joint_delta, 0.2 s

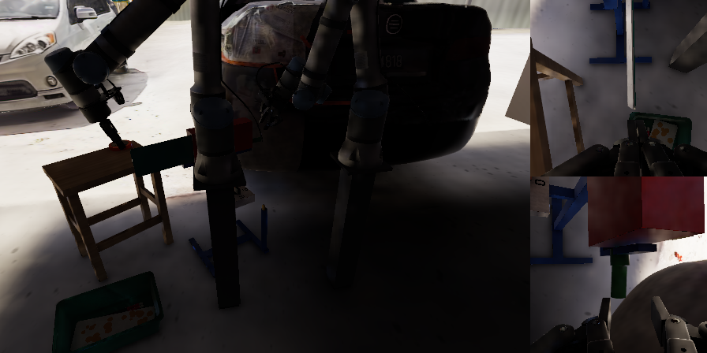R joints -34 -104 -150 14 87 -62, 368 24 637, 34 38 -86, 81 34 47, 36. L joints 4 -87 -131 -70 82 162, 144 562 677, 16 -30 -94, -92 -39 -3, 2. Camera -888 276 1096, 85 -18 -49, -20 -98 0

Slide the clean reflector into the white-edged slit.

R500500500500500500499 L498476491528501497499
